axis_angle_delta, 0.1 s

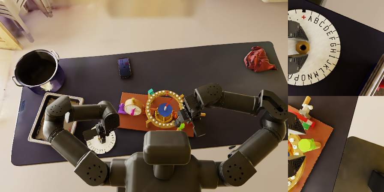R 277 -136 197, 0 -1 -100, -35 94 0, 47. L 232 345 24, -10 24 -96, 92 39 1, 30. Camera -47 52 1351, 39 2 -92, 1 -100 -2

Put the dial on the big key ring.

right position: 0.3 -0.4 0.6; rotation: 0.21 -0.34 -0.92 2.6; gripper: 6.0
left position: -0.2 0.0 1.1; rotation: -0.41 0.88 0.24 0.2; gripper: 0.0
